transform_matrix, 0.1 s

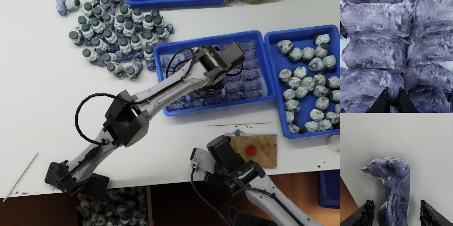R 152 -92 25, 3 26 -97, 99 -11 0, 47. L 393 -3 62, 9 0 -100, 39 -92 3, 10. Camera 97 30 952, 20 5 -98, 26 -97 0
right matrix: 0.101 0.994 0.031 0.152 0.960 -0.106 0.259 -0.092 0.260 0.004 -0.965 0.025; gripper: 0.047
left matrix: 0.918 0.386 0.089 0.393 0.388 -0.922 0.002 -0.003 0.082 0.033 -0.996 0.062; gripper: 0.010

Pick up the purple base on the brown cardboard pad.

left matrix: 0.919 0.392 0.046 0.386 0.392 -0.920 0.006 -0.001 0.045 0.013 -0.999 0.057; gripper: 0.000
